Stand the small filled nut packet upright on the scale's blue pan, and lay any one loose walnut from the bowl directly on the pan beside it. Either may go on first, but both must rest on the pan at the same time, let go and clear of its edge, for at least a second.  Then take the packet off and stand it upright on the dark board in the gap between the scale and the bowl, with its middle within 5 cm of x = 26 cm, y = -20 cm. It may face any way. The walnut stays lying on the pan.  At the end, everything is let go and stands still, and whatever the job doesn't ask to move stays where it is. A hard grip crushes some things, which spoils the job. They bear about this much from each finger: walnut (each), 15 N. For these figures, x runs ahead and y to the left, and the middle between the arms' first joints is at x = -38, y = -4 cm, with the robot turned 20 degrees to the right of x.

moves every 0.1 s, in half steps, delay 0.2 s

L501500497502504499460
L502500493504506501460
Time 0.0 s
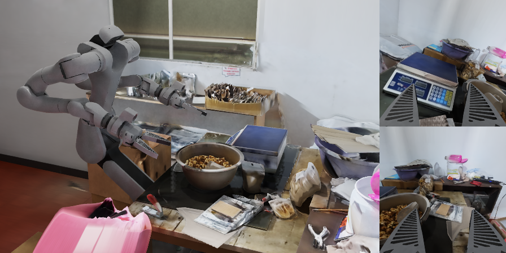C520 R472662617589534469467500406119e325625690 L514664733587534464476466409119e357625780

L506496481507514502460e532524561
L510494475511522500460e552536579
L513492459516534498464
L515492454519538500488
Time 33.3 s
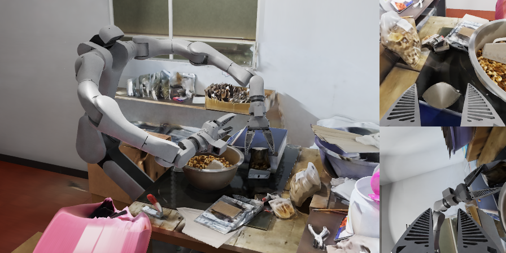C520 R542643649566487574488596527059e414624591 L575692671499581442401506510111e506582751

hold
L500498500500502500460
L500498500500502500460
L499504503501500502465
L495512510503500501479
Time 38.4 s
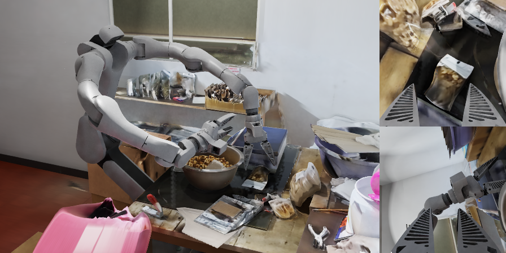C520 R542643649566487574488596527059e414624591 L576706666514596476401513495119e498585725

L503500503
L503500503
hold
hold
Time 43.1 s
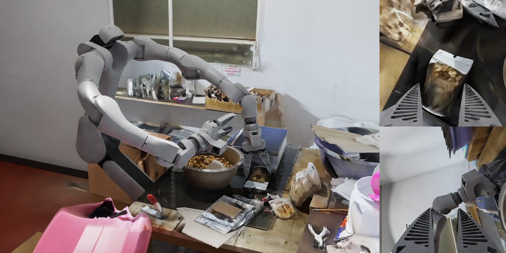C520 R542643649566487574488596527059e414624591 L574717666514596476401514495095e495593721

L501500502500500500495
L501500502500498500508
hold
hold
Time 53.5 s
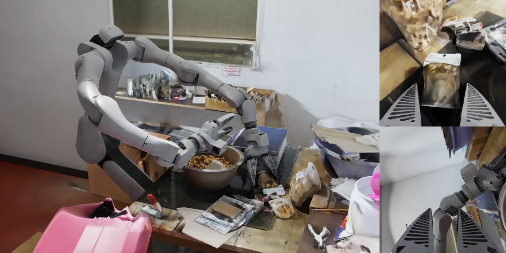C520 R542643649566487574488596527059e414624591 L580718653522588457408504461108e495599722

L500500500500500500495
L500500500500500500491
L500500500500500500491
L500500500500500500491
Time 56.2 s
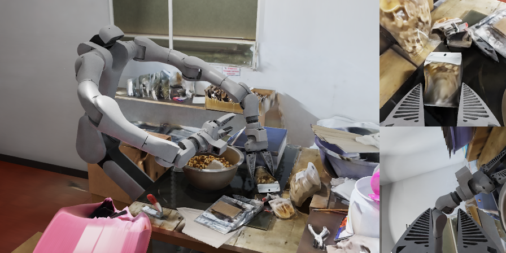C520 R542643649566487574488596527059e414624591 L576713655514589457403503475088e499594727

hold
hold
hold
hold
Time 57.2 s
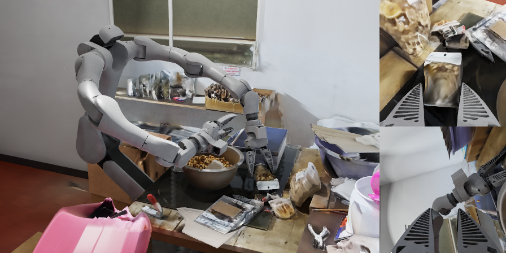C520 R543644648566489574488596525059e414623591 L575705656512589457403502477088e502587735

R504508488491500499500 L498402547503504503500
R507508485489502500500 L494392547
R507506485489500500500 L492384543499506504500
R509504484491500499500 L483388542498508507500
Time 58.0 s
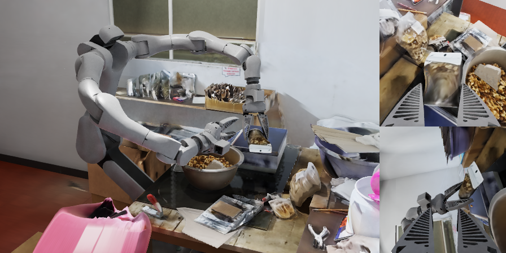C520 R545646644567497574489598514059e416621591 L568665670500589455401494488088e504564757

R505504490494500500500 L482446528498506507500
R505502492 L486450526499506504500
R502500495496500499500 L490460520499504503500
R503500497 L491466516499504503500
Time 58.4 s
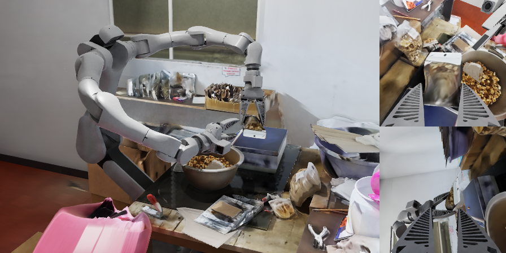C520 R546647642567500574489599510059e416620590 L564654675494589454401490493088e502560761

R503500497 L494480513
R503500497 L499486509
L500496506
L499500504
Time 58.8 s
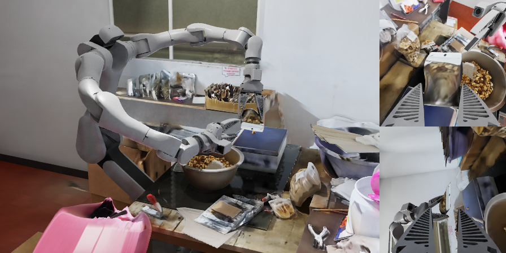C520 R546647642567500574489599510059e417620590 L563650677493588453401489495088e502558763

L498502505
L498502505
L499504504
L499502504
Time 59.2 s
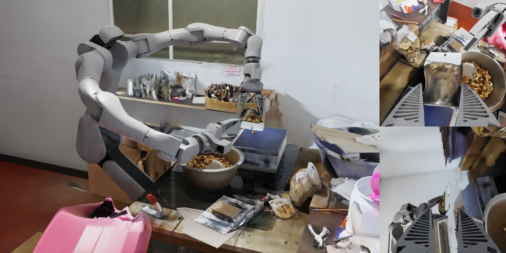C520 R546647641567500574489599509059e417620590 L563650677493588453401489495088e502557763

hold
hold
hold
hold
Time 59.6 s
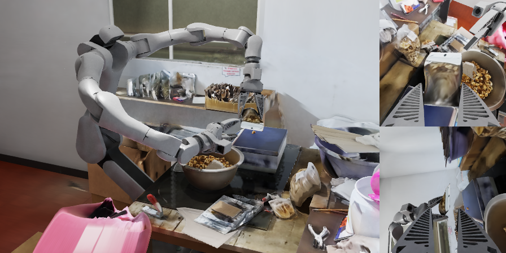C520 R546647641567500574489599509059e418621591 L563650677493588454401489494088e502557763

R506502504
R512504510502500499500
R528510526506500500500
R540514539509500501500
R548512555509500501500
R552508562506500500500
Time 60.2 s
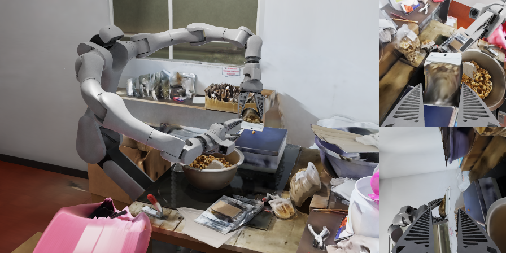C520 R552648645567498574490599512059e422623594 L563650677493588454401489494087e502557764

R546508558
R540504552
R531502540
R527502533e520516527
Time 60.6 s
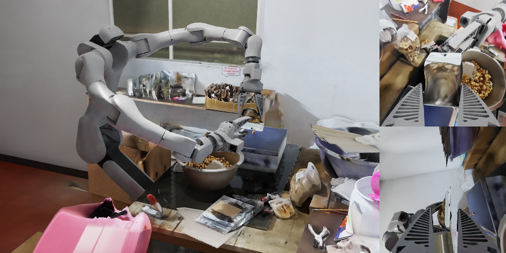C520 R562649657568496574490598515059e430626601 L563650677493588454401489494087e502557764

R516502522e514514521
R504510518
R499510509
R499504504
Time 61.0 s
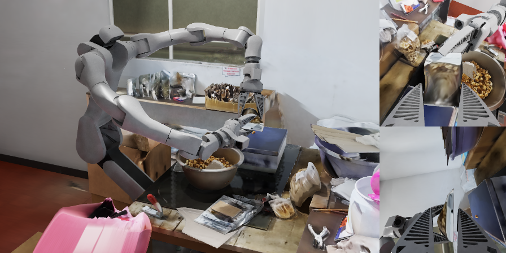C520 R565648660568496574490598515059e433627604 L563650677493588454401489494087e501557764

R499504503
R497504503
R497504503
R496504501
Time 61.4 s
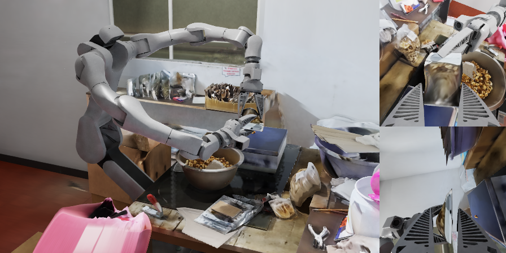C520 R566649660568496573490598515059e434628605 L563650677493588454401489494087e501557764

hold
hold
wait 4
R500500500500500500460
R500500500500500500460
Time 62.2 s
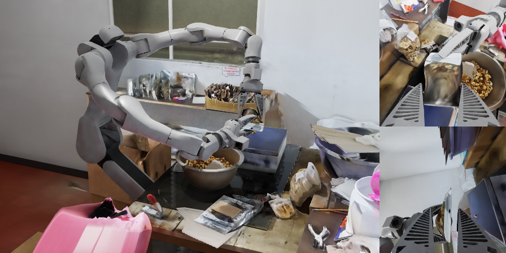C520 R565649661568496574490598515059e434628605 L563650677493588454401489494087e501557764

R500500500500500500471
R500496500500500500492
R500496500500500500494
R502498499500500500494
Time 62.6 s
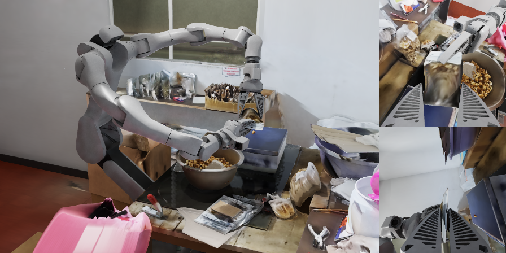C520 R565649661567497574489598514016e434628605 L563650677492588454401489495087e501557764

R503498501502500499494
hold
hold
hold
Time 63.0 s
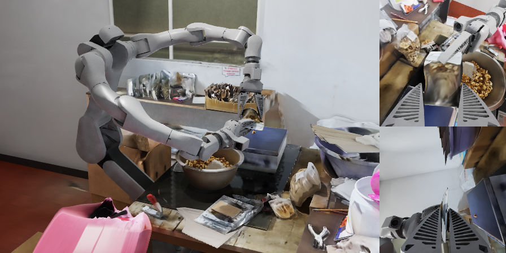C520 R565649661567496574489598515016e434628605 L563650677493588454401489495087e501557764

R500498500500500500504
R500498500500500500490 L500502500500502500524
L502502499500502500524
R500500500500500500504 L499500498500502500514
hold
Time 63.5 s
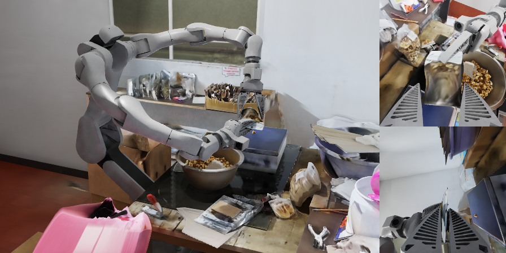C520 R565649661567496574489598515016e434628605 L563650678493588454401489495108e502557763

hold
hold
hold
L501494502
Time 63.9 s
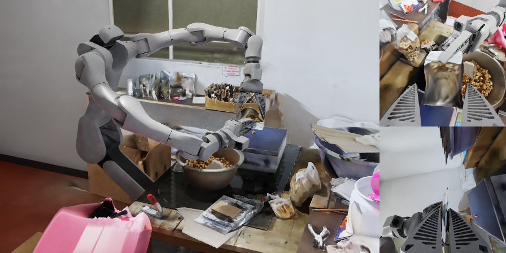C520 R565649661567496574490598515016e434628605 L563650677492588454401489495109e502557763

L502490506
L504476511
L505466519
R500500500496500499500 L507454531
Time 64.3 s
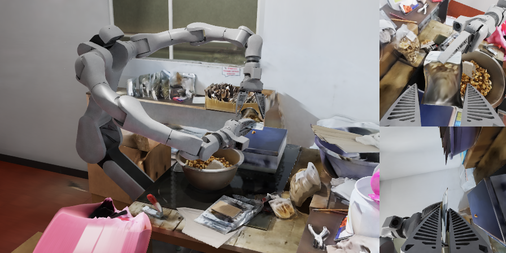C520 R565649661567496574489598515016e434628605 L563647679492588454401489496109e501556764

R502500499493500498500 L506446540
R506500498484498497500 L504450554497498497500
R505504502478496497500 L502456565496496495500
R509502501468496494500 L501470580498496494500e471478579
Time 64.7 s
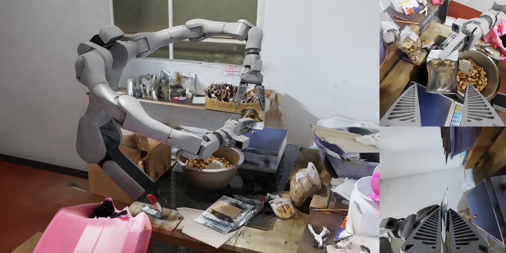C520 R566649661566501575490599508016e434625603 L563638688493588453401489496109e498552772

R511504500460494495500 L501480585497496492500e468484582
R512498498455494493500 L497476573495498493500
R515498499450492490500e507464485 L495480570495498493500
R515498499448492491500e511466490 L497486563495498493500
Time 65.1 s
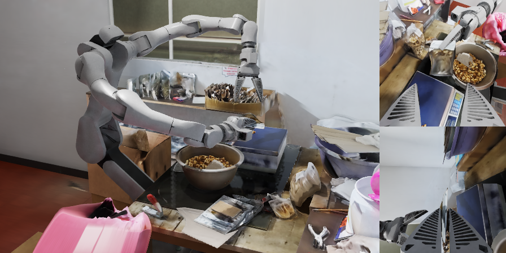C520 R567651662564518575493598483016e435619600 L562636702497588453400493494109e493550784

R513498502450492492500 L499488556496498495500
R513498502450492490500 L502490548499498496500
R517496500449492489500 L498490541499498496500
R515498501450492490500 L499492532
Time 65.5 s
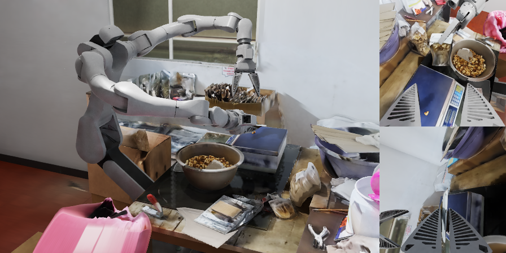C520 R569653663560544566501583444016e438611599 L562634715500587451400497493109e488551796

R517498505450492490500 L499494526
R515500505450490490500 L500496517499500498500
R515500507450490490500 L500496511
R513502508450490490500e532480523 L499496504e491486503
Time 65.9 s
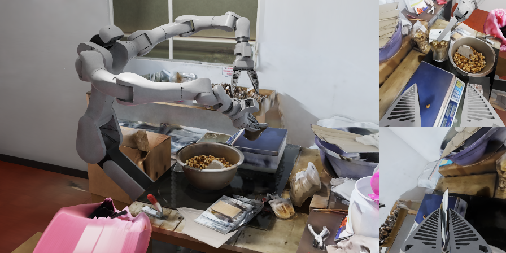C520 R572655663560563550509557418016e443604600 L562633719502587451400498493109e485551799

R512504509452490492500e531484527 Le493484498
R509512512457492494500 L504486494
R508512510462492495500 L502492495
R507512508466492493500 L501496496
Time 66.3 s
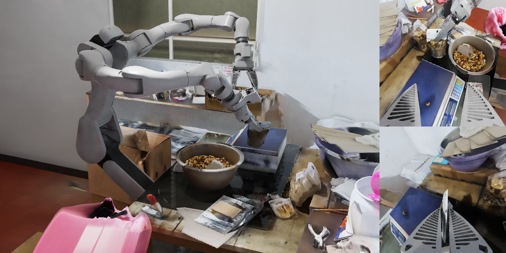C520 R574657663561572533515530406016e448600604 L561633720502587452400498493109e485550799

R506514506468494494500 L501496496
R505516507473494497500
R505516507477494495500
R503528503484498497500 Le495486498
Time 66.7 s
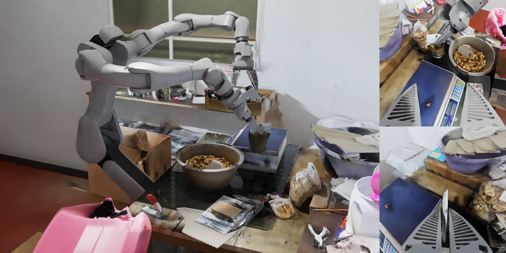C520 R575661664562576518520507402016e452598609 L561633720502587451400498493109e484549799

R502540506490498497500 Le494484496
R501562504e497544510 L504490499
R498578507e493556511
R495586510 L499506503
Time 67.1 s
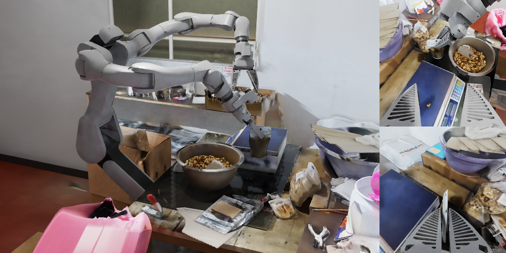C520 R576670664563576513521500402016e453602611 L562632719502587451400499493109e484548799

R498582505 L499504503
R499574503
R499562503 Le494486496
R501548502 Le494484496
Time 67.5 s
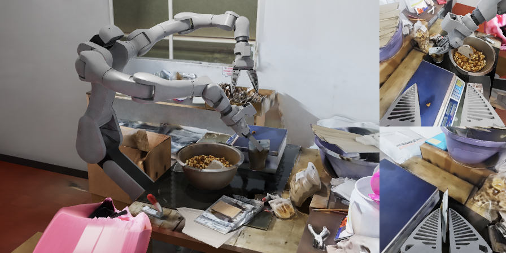C520 R575684665563577514521500402016e452609613 L561633720502587451400498493109e484547799

R500540500 L503490497
R500526500e495524510
R501518502e497520510 L499504503
R498512501 L499504503
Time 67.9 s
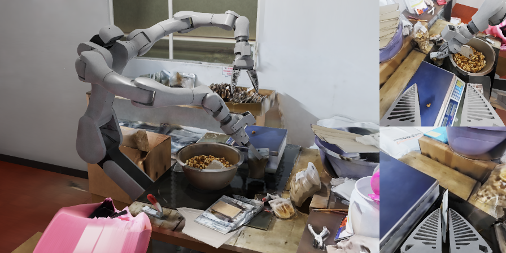C520 R576692665563576514521500402016e451614614 L562632720502587451400499493109e484546798

R498506501
hold
hold
hold
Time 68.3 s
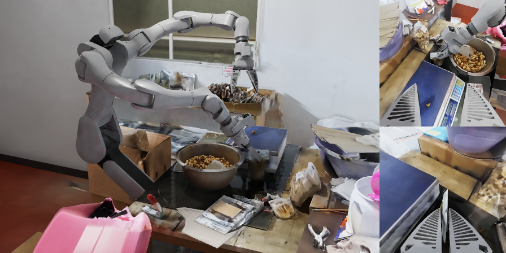C520 R575693666563577514521501402016e451615615 L561633720502587451400498493109e484546798

hold
hold
hold
hold
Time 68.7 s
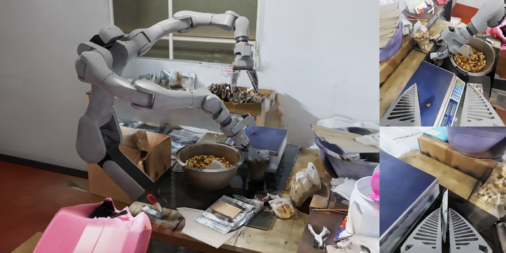C520 R575693666563577514521500402016e450616615 L561633720502587451400498493109e484546798

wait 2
R502500499500500500540
R502498499500500500540
R500500500500500500534
R500500500500500500515
R500498500500500500507
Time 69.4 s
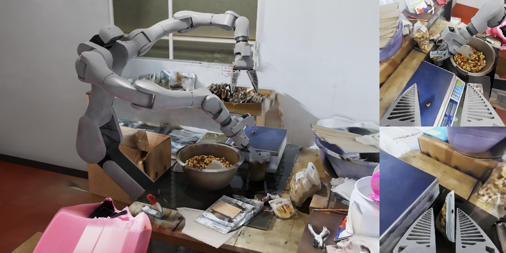C520 R575693666563577514521500402059e450616615 L561633720502587451400498493109e484546798

hold
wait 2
R495492498
R489486498
R475468494
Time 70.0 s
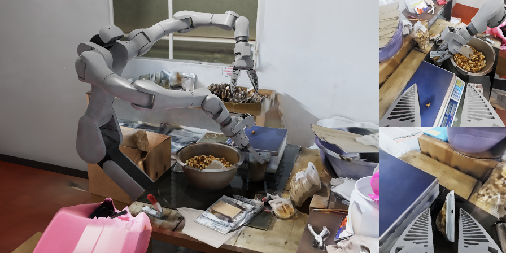C520 R575693665563576514521500402064e450615613 L561633720502587451400498493109e484546798

R463454492
R452432485
R445416484
R456414484
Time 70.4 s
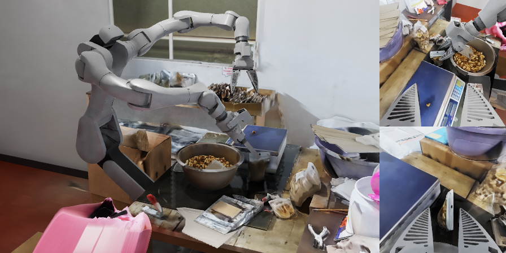C520 R566681664563577514521501402064e446612607 L561633720502587451400498493109e484546798

R466422487e485482476
R478444491e491490488
R482476496
R490490497
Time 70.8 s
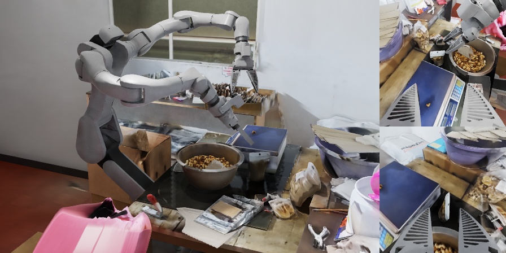C520 R560667662563576514521500402064e443608602 L561633720502587451400498493109e484546798

R497492499
hold
hold
hold
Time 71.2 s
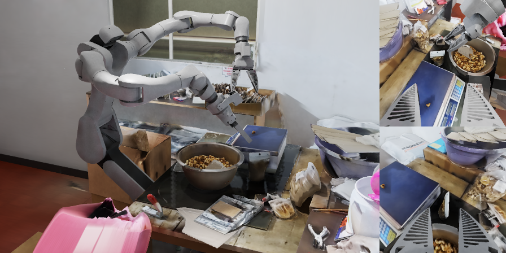C520 R560667662563576514521500402064e443607601 L561633720502587451400498493109e484546798

hold
hold
hold
hold
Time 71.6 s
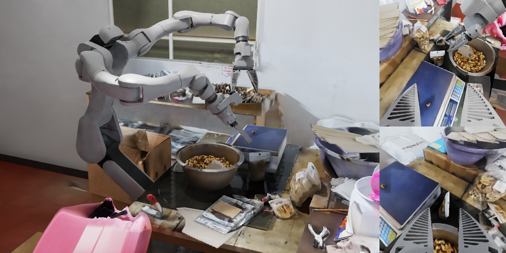C520 R560666662563576514521500402064e443607601 L561633720502587451400498493109e484546798

hold
hold
hold
hold
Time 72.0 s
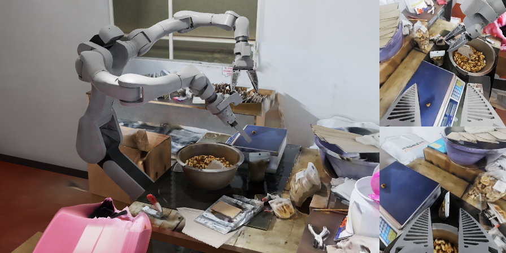C520 R560666662563576514521500402064e443607601 L561633720502587451400498493109e484546798

hold
hold
hold
hold
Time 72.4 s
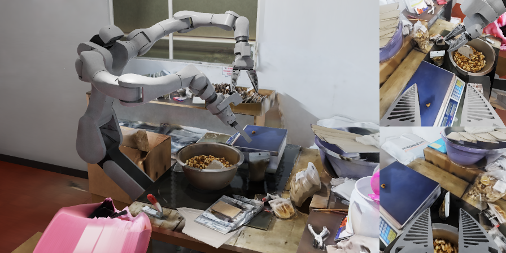C520 R560666662563576514521500402064e443607601 L561633720502587451400498493109e484546798

done
